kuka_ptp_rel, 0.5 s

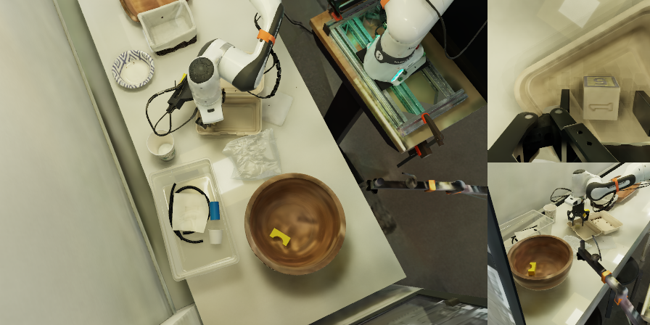R joints -69 80 74 -100 -82 108 -90, 623 -118 33, -1 1 -100, -88 -48 1, 60. Camera 768 360 1296, -12 -22 -97, -87 48 0

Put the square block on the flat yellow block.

PTP_REL {A1 0.15, A2 -0.42, A3 -0.30, A4 0.01, A5 0.39, A6 0.34, A7 -0.04}
